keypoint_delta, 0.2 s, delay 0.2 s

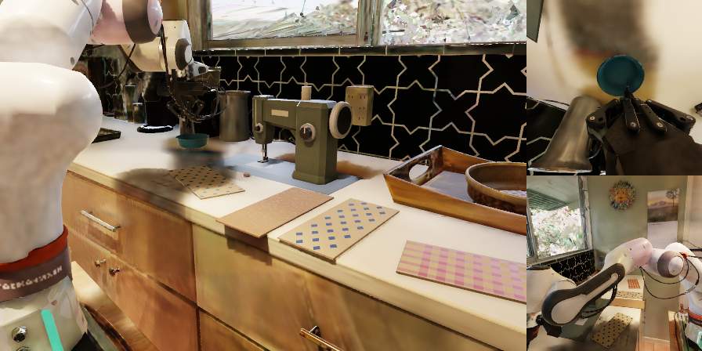R -259 212 1309, 3 95 31, -100 2 5, 5. Camera 293, 0 29 96, 100 0 0

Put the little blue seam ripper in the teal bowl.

R504526485494499499504499499
